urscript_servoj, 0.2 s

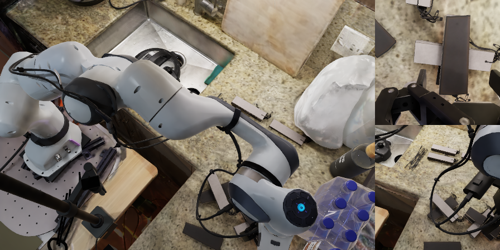R joints -57 53 -37 -66 32 109 21, 746 135 238, -1 0 -100, 41 91 0, 79. Camera 627 -63 1157, -24 33 -91, 81 59 0
servoj([-1.0019, 0.9263, -0.6419, -1.1581, 0.5498, 1.9090, 0.3748])
rq_move(0)

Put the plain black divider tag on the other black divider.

servoj([-1.0077, 0.9316, -0.6412, -1.1476, 0.5503, 1.9044, 0.3822])
